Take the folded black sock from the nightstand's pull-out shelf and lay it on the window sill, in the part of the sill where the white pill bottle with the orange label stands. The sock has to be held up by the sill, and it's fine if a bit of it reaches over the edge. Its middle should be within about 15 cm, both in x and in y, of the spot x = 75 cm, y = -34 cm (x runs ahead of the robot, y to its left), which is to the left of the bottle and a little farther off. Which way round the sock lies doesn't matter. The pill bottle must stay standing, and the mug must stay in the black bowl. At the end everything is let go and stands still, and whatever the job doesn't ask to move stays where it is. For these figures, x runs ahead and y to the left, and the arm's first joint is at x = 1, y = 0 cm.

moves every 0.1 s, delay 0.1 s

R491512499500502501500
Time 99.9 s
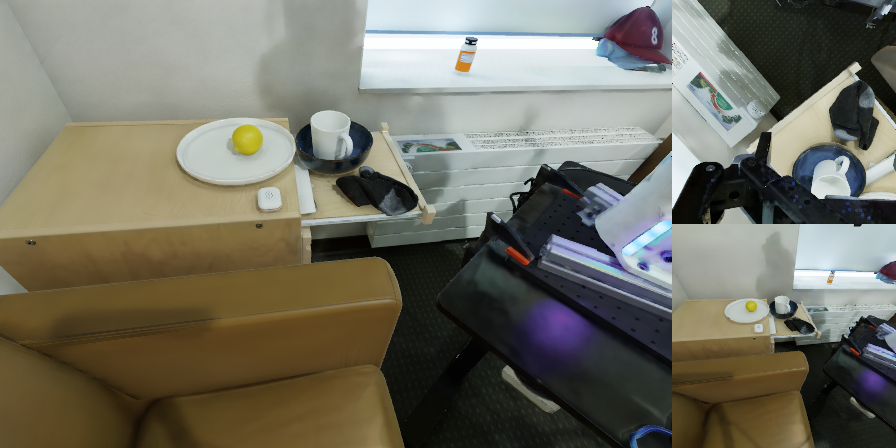C546 R563517388512599508443513419084e653437314

R481523499500503501500
R481523499500503501500
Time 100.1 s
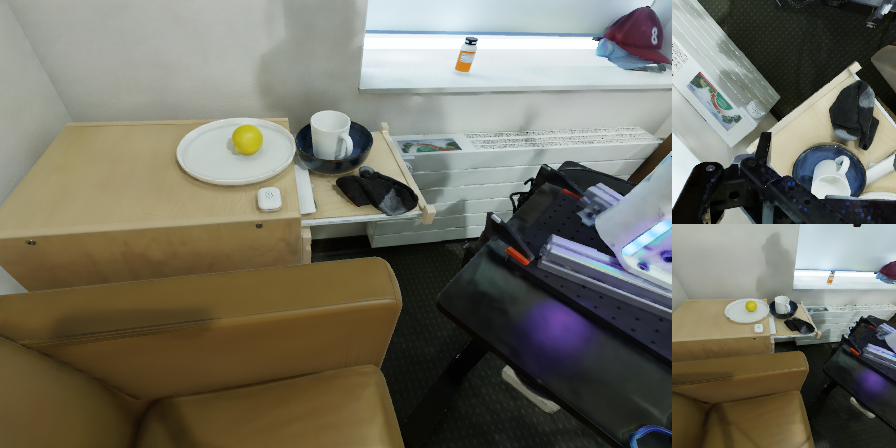C546 R563517388512599508443513419084e653437314

R476529497500504502500
R472532496500505503500
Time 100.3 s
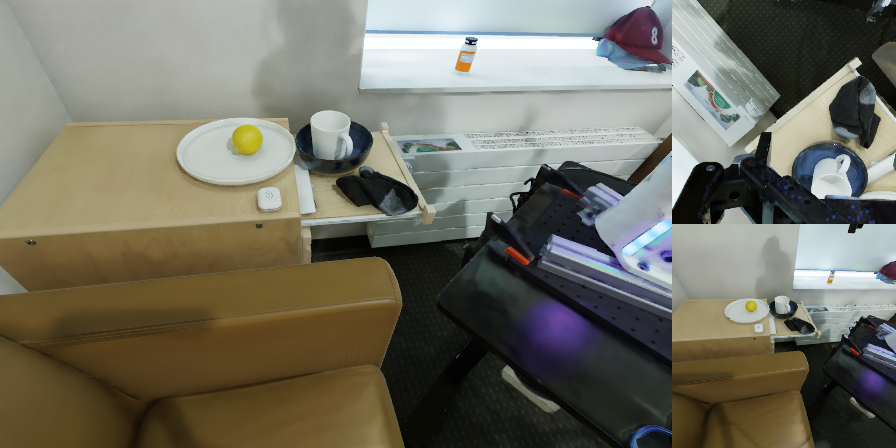C546 R560522389512599508442514420084e651436316

R469535495500505503500
R468538495500506503500
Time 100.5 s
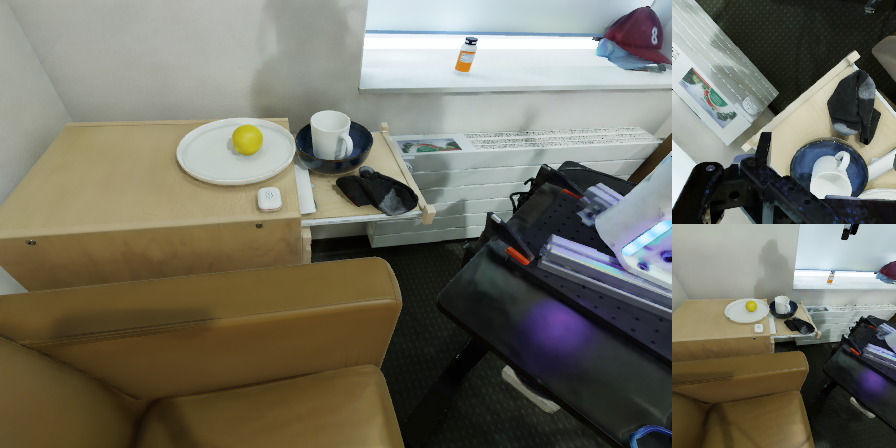C546 R557526389511599509440514421084e648435318

R467540495499506503500
R466541495499506503500
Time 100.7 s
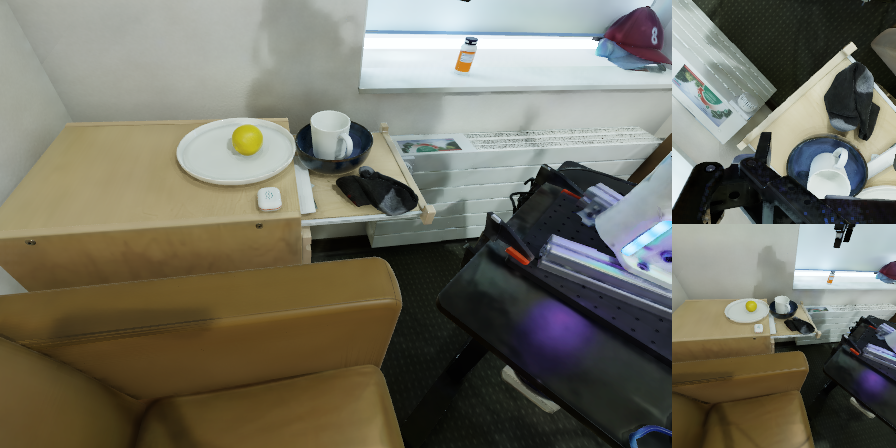C546 R552531388510599509439513422084e644434321

R466542495499507503500
R467542495499507503500
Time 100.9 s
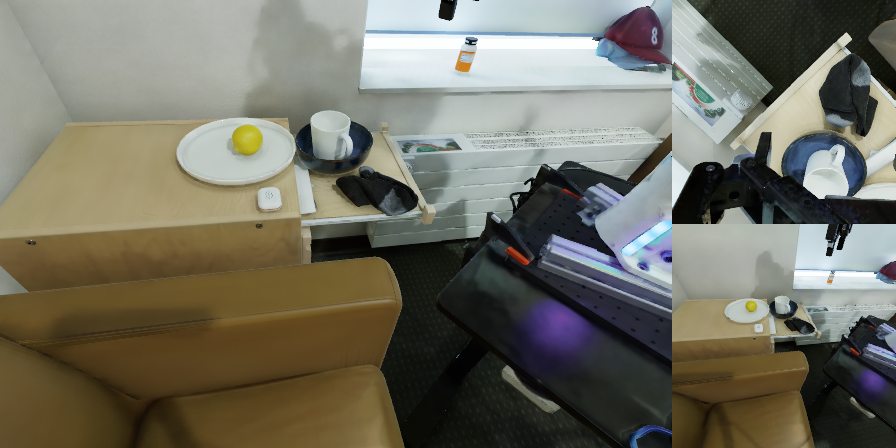C546 R549536388509599509437513423084e641433323

R467542496499507503500
R469542497499506503500
